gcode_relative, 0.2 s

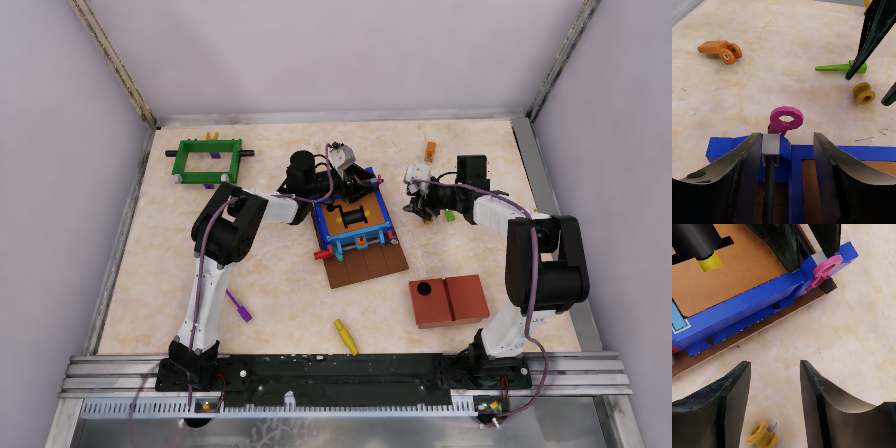R 395 -170 87, 40 79 -46, 91 -29 28, 36. L 454 -84 89, 25 -97 -2, -97 -25 5, 39. Camera -159 -17 945, 49 3 -87, 0 -100 -3

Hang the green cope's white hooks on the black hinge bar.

T1 G91 G1 X0.0 Y0.0 Z0.0 A0.0 B0.0 C0.0 S36.4
T2 G91 G1 X0.8 Y3.3 Z2.4 A0.0 B0.1 C0.2 S40.1
